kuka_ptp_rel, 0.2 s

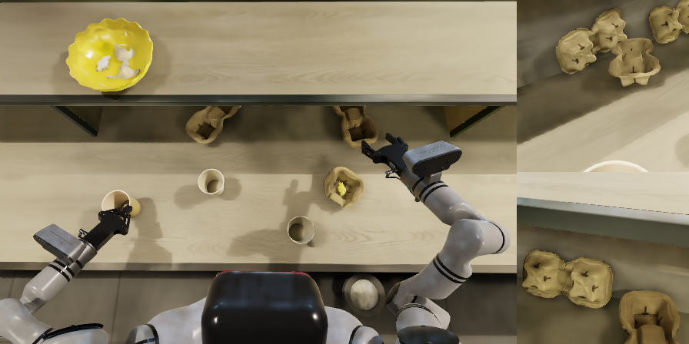R joints 11 112 -48 -114 -129 -88 149, 431 -316 183, 79 24 -56, 30 -95 2, 64. L joints 25 -113 45 96 93 87 -96, 265 361 91, 76 -37 -53, -50 -86 -11, 3. Camera 143 -10 858, 29 1 -96, 1 -100 -1

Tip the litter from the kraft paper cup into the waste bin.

L: PTP_REL {A1 0.35, A2 2.42, A3 -1.13, A4 5.07, A5 -2.00, A6 1.23, A7 -6.56}
L: GRIP(0.8)
